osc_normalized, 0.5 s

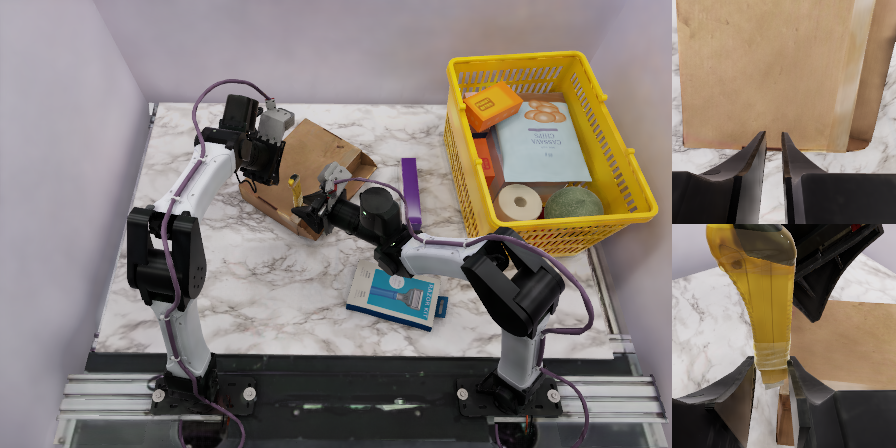R 356 114 169, 49 87 -6, 87 -49 -2, 24. L 453 181 124, 44 -37 -82, -50 -86 12, 12. Camera -131 38 983, 48 0 -88, 0 -100 0

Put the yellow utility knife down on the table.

[-0.097, 0.065, 0.042, 0.072, -0.006, 0.365, 1.00, -0.325, 0.165, 0.214, -0.216, -0.171, -0.243, 0.05]
